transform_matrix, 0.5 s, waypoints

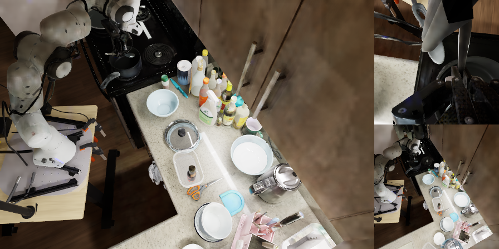R 335 444 184, -41 -24 -88, -50 86 0, 9. Camera 620 -546 1185, 5 46 -88, 100 -9 2
matrix: -0.760 -0.503 -0.413 0.335 -0.441 0.865 -0.242 0.444 0.478 -0.002 -0.878 0.184; gripper: 0.009

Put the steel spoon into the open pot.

matrix: -0.750 -0.500 -0.433 0.320 -0.432 0.866 -0.251 0.478 0.500 -0.001 -0.866 0.168; gripper: 0.000
